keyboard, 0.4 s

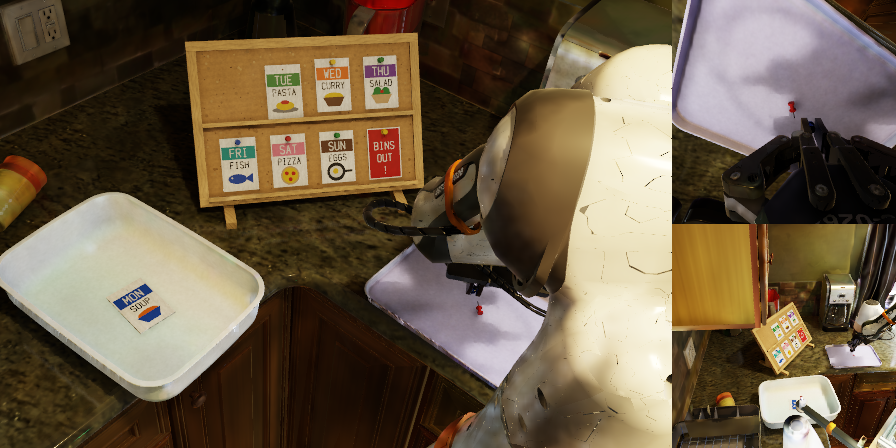R 274 776 708, 4 99 17, -98 1 19, 8. Camera 837, 5 68 73, 100 -8 0

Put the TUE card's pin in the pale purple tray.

> d1 f8 s1 x8
